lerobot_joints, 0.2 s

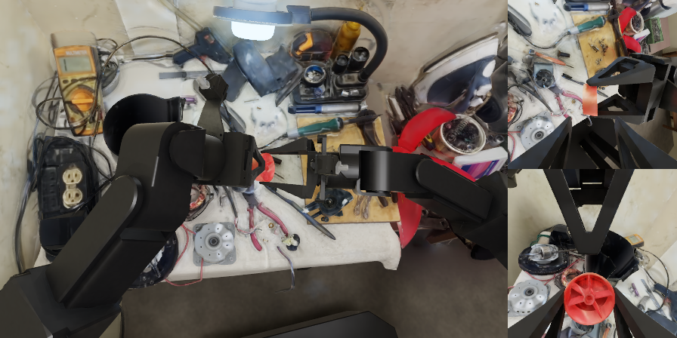R joints -63 25 59 -95 -54 21 27, 591 71 182, 31 93 -20, 92 -24 31, 46. L joints 79 -38 -54 99 104 39 -83, 586 109 224, 10 -61 -78, -40 -75 53, 44. Torso joints 200. Base. Camera 396 175 716, 34 -14 -93, -22 -97 7
{"right_j1.pos": -62.8, "right_j2.pos": 25.1, "right_j3.pos": 58.9, "right_j4.pos": -95.5, "right_j5.pos": -53.5, "right_j6.pos": 20.6, "right_j7.pos": 26.7, "right_grip.pos": 46, "left_j1.pos": 79.4, "left_j2.pos": -37.6, "left_j3.pos": -54.0, "left_j4.pos": 98.6, "left_j5.pos": 104.2, "left_j6.pos": 38.7, "left_j7.pos": -82.8, "left_grip.pos": 44, "t1.pos": 200.0, "forward.pos": 0.0, "left.pos": 0.0, "turn_left.pos": 0.0}

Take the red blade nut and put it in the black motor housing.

{"right_j1.pos": -62.8, "right_j2.pos": 25.1, "right_j3.pos": 58.8, "right_j4.pos": -95.5, "right_j5.pos": -53.5, "right_j6.pos": 20.7, "right_j7.pos": 26.7, "right_grip.pos": 32, "left_j1.pos": 79.5, "left_j2.pos": -37.6, "left_j3.pos": -54.0, "left_j4.pos": 98.2, "left_j5.pos": 104.2, "left_j6.pos": 38.7, "left_j7.pos": -82.8, "left_grip.pos": 45, "t1.pos": 200.0, "forward.pos": 0.0, "left.pos": 0.0, "turn_left.pos": 0.0}
